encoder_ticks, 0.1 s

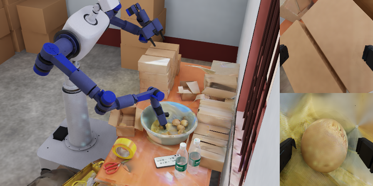R joints 2 82 13 -64 52 66 22, 547 -81 35, 23 19 -95, 57 -82 -2, 65. L joints 6 53 -56 -143 -50 125 -29, 353 422 352, 54 1 -84, -50 -80 -33, 82. Camera 923 -1533 1293, -28 78 -56, 94 34 0
2066,2984,2191,1315,2643,2798,2299,65,2119,2654,1414,416,1476,3473,1722,82

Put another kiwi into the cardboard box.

2060,2991,2191,1330,2640,2789,2294,66,2119,2654,1414,416,1476,3473,1722,82
